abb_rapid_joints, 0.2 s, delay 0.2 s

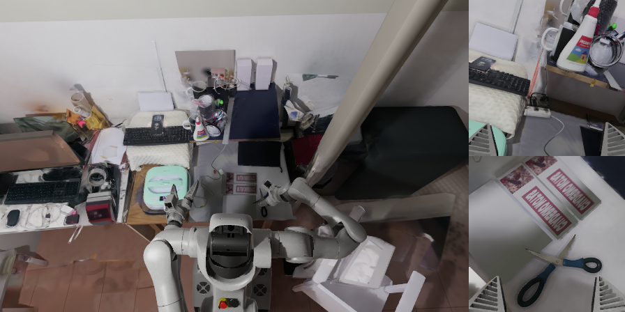R joints -44 -65 -23 -139 75 -79 -19, 361 -184 166, 28 20 -94, 74 -66 8, 100. L joints 125 -17 -8 -164 -16 23 -14, 346 245 362, 94 -4 -34, 8 -95 31, 119. Camera -183 -16 1597, 49 1 -87, 3 -100 0
T_ROB_R: MoveAbsJ [-44.0,-65.4,-22.7,-138.7,75.5,-78.5,-19.0], vmax, fine, tool0;
T_ROB_R: g_MoveTo 100.4;
T_ROB_L: MoveAbsJ [125.1,-16.8,-7.7,-164.0,-15.7,23.2,-14.3], vmax, fine, tool0;
T_ROB_L: g_MoveTo 118.6;

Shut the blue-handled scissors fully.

T_ROB_R: MoveAbsJ [2.7,-61.2,-72.6,-122.1,70.0,-79.4,-5.9], vmax, fine, tool0;
T_ROB_R: g_MoveTo 88.9;
T_ROB_L: g_MoveTo 119.3;
